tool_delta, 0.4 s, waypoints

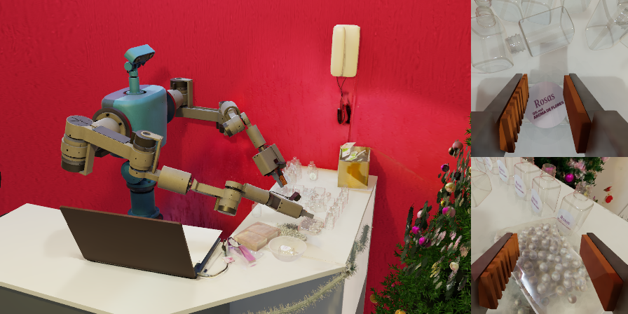R 244 768 1538, 85 46 24, 36 -17 -92, 40. L 186 771 1815, 50 82 -28, -50 1 -86, 22. Camera 821, 0 34 94, 100 0 0

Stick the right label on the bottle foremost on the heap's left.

R500500500500500500499 L497500503499500500497
